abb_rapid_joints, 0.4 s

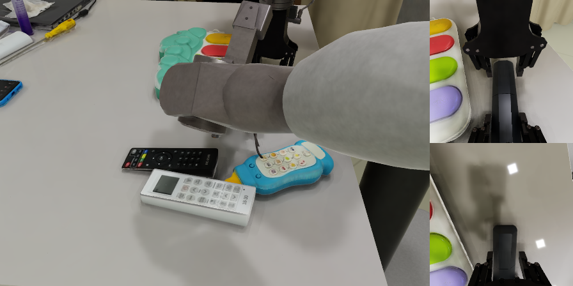R joints 112 11 -130 -109 -54 -52 17, 284 -37 39, 0 0 -100, -94 34 0, 38. L joints -68 49 103 -92 -41 -9 -51, 311 33 14, -28 -77 -57, -94 35 -1, 40. Camera 339 627 417, 6 -77 -64, -100 -8 1
T_ROB_R: MoveAbsJ [112.4,11.1,-129.7,-109.5,-54.4,-51.5,17.5], vmax, fine, tool0;
T_ROB_R: g_MoveTo 37.8;
T_ROB_L: MoveAbsJ [-68.5,48.6,103.5,-91.6,-41.4,-9.3,-50.6], vmax, fine, tool0;
T_ROB_L: g_MoveTo 40.3;

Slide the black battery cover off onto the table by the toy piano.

T_ROB_R: MoveAbsJ [109.3,10.3,-131.0,-107.9,-56.5,-50.2,17.4], vmax, fine, tool0;
T_ROB_R: g_MoveTo 36.6;
T_ROB_L: MoveAbsJ [-68.4,48.7,103.7,-91.6,-41.4,-8.9,-50.5], vmax, fine, tool0;
T_ROB_L: g_MoveTo 0.0;
